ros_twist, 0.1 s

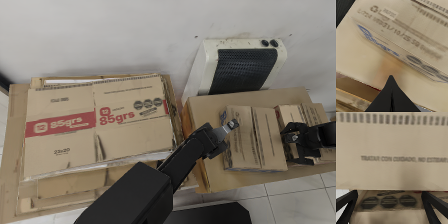R 410 -207 90, 4 23 -97, 99 -14 0, 99. L 466 60 97, 28 -59 -76, -91 -42 0, 0. Camera 315 322 733, 38 -15 -92, -12 -99 11

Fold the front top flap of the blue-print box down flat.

right_twist: {linear: {x: 0.007, y: 0.027, z: -0.008}, angular: {x: -0.01, y: 0.02, z: 0.04}}
right_gripper: {position: 0.100}
left_twist: {linear: {x: 0.000, y: 0.000, z: 0.000}, angular: {x: 0.00, y: 0.00, z: 0.00}}
left_gripper: {position: 0.000}
